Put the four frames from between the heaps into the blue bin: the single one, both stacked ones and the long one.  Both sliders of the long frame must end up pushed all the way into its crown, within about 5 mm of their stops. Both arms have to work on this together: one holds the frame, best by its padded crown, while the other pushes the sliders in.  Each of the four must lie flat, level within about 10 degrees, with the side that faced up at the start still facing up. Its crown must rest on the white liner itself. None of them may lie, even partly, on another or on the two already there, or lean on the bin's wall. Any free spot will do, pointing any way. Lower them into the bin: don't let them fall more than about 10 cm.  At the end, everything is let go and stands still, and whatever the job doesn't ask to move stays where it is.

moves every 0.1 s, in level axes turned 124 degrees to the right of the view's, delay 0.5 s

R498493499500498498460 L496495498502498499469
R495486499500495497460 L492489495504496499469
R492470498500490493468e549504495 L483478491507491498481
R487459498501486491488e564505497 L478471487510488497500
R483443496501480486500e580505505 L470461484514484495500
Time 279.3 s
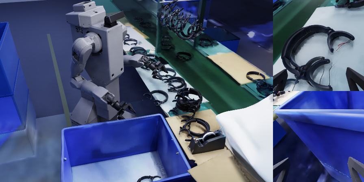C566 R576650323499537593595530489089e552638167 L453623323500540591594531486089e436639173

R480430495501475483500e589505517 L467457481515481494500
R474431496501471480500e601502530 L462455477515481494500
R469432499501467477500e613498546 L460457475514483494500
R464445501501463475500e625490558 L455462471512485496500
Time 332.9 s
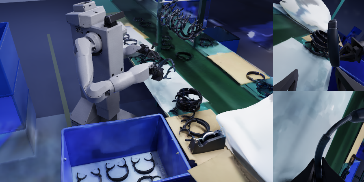C566 R495605338428569505431428497010e629583288 L456589305540504592579449467056e443634159

R498499499 L512495525e490507532
R498499499 L509497519e487504525
R498499499 L505497510
L501498504
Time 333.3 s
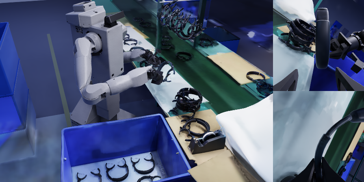C566 R497606339426567506432426494010e632585285 L472592317555500584568442456056e435639173

L500499502
hold
hold
hold
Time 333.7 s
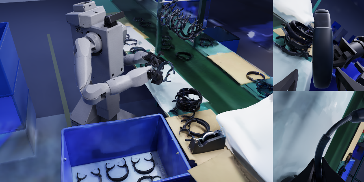C566 R497606339426567506433426494010e632585285 L476591324555500584569442456056e434642183

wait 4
L502498499500500500493
L504496497500500500493
L503497497500500500460
L502497498500501500460e494498500
L500500499500500500464e493498500
L500500500500500501472
L499500500500500500472
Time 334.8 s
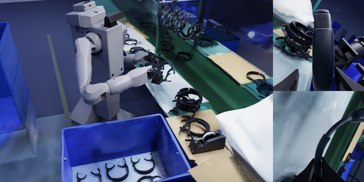C566 R496605339426567506433426494010e632585285 L476591325554500584569442456049e433642184

L499500500500500500472
R500501499498502501491 L500501499
R500501497496503502491
R498502494493506504491
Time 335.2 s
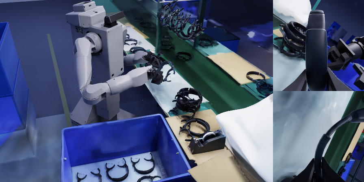C566 R496605339426567506433426495010e632585285 L477590324554500584568442455028e433642184

R497503492491507506491 Le489497501
R497503490489509507491 Le487496501
R496503490489509507491
R496503490489509507491
R496503490489509507491
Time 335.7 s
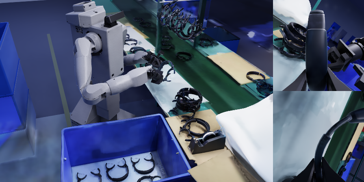C566 R495605338424565506435424500010e632586284 L477589324554499584568442455028e432642185

R496502490489509507491
R495502490489508507491
R496502492491507506491 Le491497501
R497501494493505505491 Le491497501
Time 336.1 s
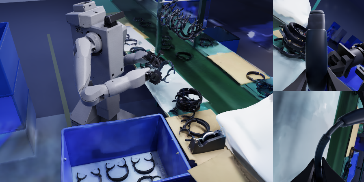C566 R493605335419558507444419519010e633589281 L477589324554499584569443455028e429641185

R498501495495504503491
R498500496495503503491e499509494
R498500496496503503491e498509494
R498501497496503503491
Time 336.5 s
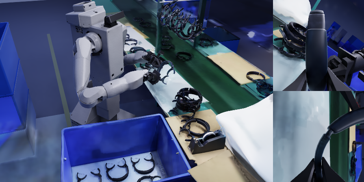C566 R491605331415551509455419537010e634593278 L477590324554499584569443455028e429641185

R498501498497502502491
hold
hold
hold
